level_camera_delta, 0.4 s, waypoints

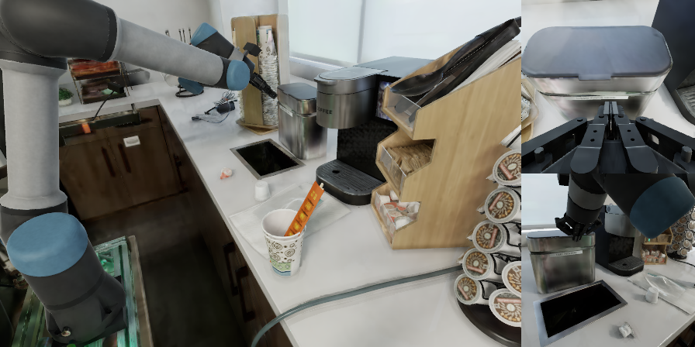R 15 262 997, 67 71 22, 31 0 -95, 1. Camera 497, -4 50 87, 100 9 0

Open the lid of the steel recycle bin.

R514511523498501500499
